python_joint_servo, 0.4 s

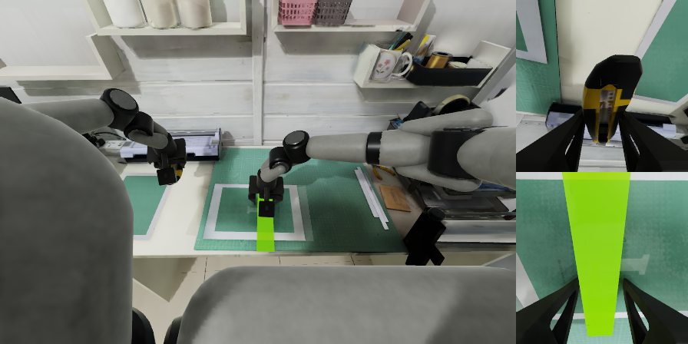R joints -59 19 -78 -83 -40 -26 -64, 442 39 17, 1 4 -100, 2 100 4, 56. L joints -58 64 -59 -90 -58 -46 -42, 513 323 110, 26 6 -96, -25 97 0, 41. Torso joints 595. Base. Camera 63 61 547, 70 0 -72, 0 -100 0
right.servo_j([-1.027, 0.325, -1.362, -1.457, -0.694, -0.457, -1.119])
right.gripper.move(0.056)
left.servo_j([-1.011, 1.118, -1.038, -1.564, -1.011, -0.804, -0.730])
left.gripper.move(0.041)
torso.move(0.595)
base.move(0.000, 0.000, 0.000)

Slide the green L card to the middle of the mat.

right.servo_j([-1.025, 0.325, -1.366, -1.452, -0.697, -0.480, -1.127])
right.gripper.move(0.057)
left.gripper.move(0.000)
